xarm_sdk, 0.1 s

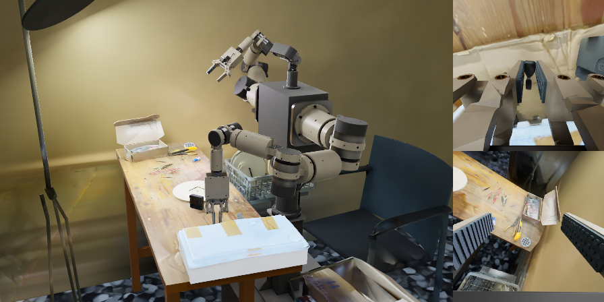R 178 -514 391, 76 4 -64, 34 -88 34, 76. L 446 332 51, 0 -1 -100, -97 24 0, 14. Camera 901 1678 835, -32 -88 -34, -94 34 0
right.set_servo_cartesian([178.4, -513.9, 390.6, 151.8, -43.2, 41.1])
right.set_gripper_position(850)
left.set_servo_cartesian([446.1, 331.7, 51.3, 180.0, -0.3, -103.7])
left.set_gripper_position(156)

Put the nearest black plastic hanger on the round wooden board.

left.set_servo_cartesian([436.1, 287.8, 85.5, 180.3, -1.2, -117.2])
left.set_gripper_position(0)
